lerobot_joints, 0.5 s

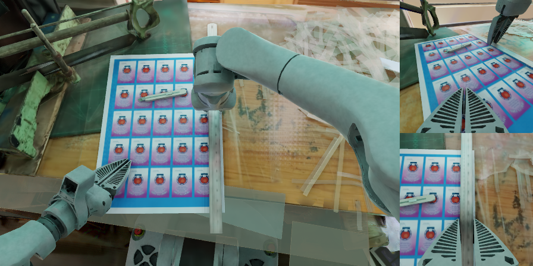R joints 16 -14 -110 -65 150 -35 -52, 602 -6 30, 25 3 -97, 12 -99 1, 28. L joints 116 41 -8 -137 -35 33 2, 419 205 21, 74 -31 -60, -38 -92 0, 3. Camera 206 -48 802, 38 8 -92, 12 -99 -4
{"right_j1.pos": 16.4, "right_j2.pos": -13.5, "right_j3.pos": -109.7, "right_j4.pos": -64.6, "right_j5.pos": 149.9, "right_j6.pos": -34.8, "right_j7.pos": -52.2, "right_grip.pos": 23, "left_j1.pos": 115.7, "left_j2.pos": 41.1, "left_j3.pos": -8.3, "left_j4.pos": -136.7, "left_j5.pos": -35.0, "left_j6.pos": 33.0, "left_j7.pos": 1.7, "left_grip.pos": 3}

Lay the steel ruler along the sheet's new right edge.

{"right_j1.pos": 17.6, "right_j2.pos": -11.8, "right_j3.pos": -112.0, "right_j4.pos": -63.6, "right_j5.pos": 151.7, "right_j6.pos": -33.3, "right_j7.pos": -50.8, "right_grip.pos": 0, "left_j1.pos": 115.7, "left_j2.pos": 41.1, "left_j3.pos": -8.3, "left_j4.pos": -136.7, "left_j5.pos": -35.0, "left_j6.pos": 33.0, "left_j7.pos": 1.7, "left_grip.pos": 3}
